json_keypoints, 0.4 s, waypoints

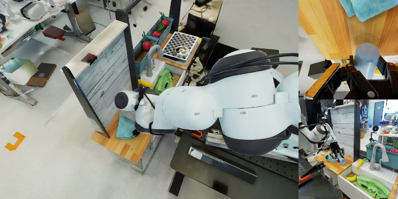R 579 25 43, -4 -60 -80, 100 -7 0, 44. Camera 323 494 854, 27 -49 -83, -88 -48 0
{"arm": {"points": [583.2, 96.6, 139.4, 546.8, 27.1, 43.1, 610.4, 22.7, 43.4]}}

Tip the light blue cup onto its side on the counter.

{"arm": {"points": [582.2, 93.5, 141.1, 564.2, 23.4, 44.7, 587.7, 21.4, 44.7]}}
